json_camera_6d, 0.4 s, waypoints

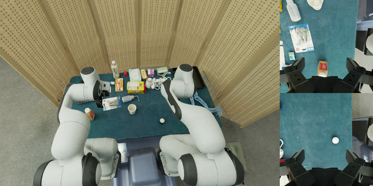R 240 37 1042, -1 52 85, 0 85 -52, 85. L -268 59 1033, 2 54 84, 6 84 -54, 85. Camera 1228, 0 -52 -85
{"right": {"position": [0.240, 0.037, 1.042], "rotation": [1.000, 0.007, 0.003, -0.005, 0.851, -0.525], "gripper": 0.085}, "left": {"position": [-0.268, 0.059, 1.033], "rotation": [0.998, -0.063, 0.022, 0.065, 0.840, -0.539], "gripper": 0.085}}

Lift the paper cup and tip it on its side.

{"right": {"position": [0.240, 0.037, 1.042], "rotation": [1.000, 0.007, 0.003, -0.005, 0.851, -0.525], "gripper": 0.085}, "left": {"position": [-0.236, 0.064, 1.059], "rotation": [0.997, -0.075, 0.030, 0.079, 0.842, -0.534], "gripper": 0.085}}
